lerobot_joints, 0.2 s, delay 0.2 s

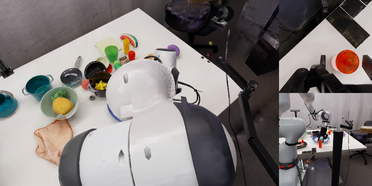R joints 8 25 -46 -123 21 109 -9, 347 -240 81, -37 35 -86, 70 72 0, 60. Camera 142 11 857, 43 -34 -83, -63 -78 -1
{"j1.pos": 7.8, "j2.pos": 25.3, "j3.pos": -46.0, "j4.pos": -122.8, "j5.pos": 20.8, "j6.pos": 108.6, "j7.pos": -8.8, "grip.pos": 69}

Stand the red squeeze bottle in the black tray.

{"j1.pos": 7.6, "j2.pos": 26.3, "j3.pos": -45.6, "j4.pos": -122.9, "j5.pos": 22.4, "j6.pos": 109.4, "j7.pos": -9.0, "grip.pos": 23}
